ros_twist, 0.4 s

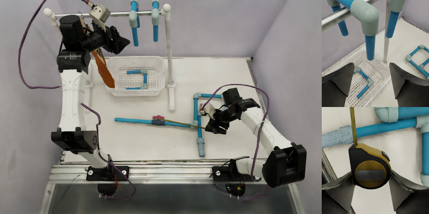R 206 -219 114, 8 43 -90, 98 -22 -2, 54. L 430 204 472, 72 -68 -13, -69 -73 3, 60. Camera -164 49 967, 49 0 -87, 0 -100 0

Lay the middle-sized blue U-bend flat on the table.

right_twist: {linear: {x: 0.000, y: 0.000, z: 0.000}, angular: {x: 0.00, y: 0.00, z: 0.00}}
right_gripper: {position: 0.030}
left_twist: {linear: {x: 0.000, y: -0.003, z: 0.003}, angular: {x: 0.00, y: 0.00, z: -0.01}}
left_gripper: {position: 0.060}
